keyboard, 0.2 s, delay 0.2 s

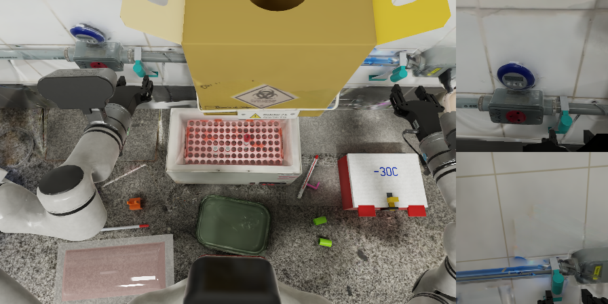R 387 546 298, 4 37 93, 100 3 -5, 45. L -196 528 311, -3 56 83, 100 0 3, 43. Camera 845, 0 96 29, 100 0 0

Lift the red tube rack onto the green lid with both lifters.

R> w1 x1
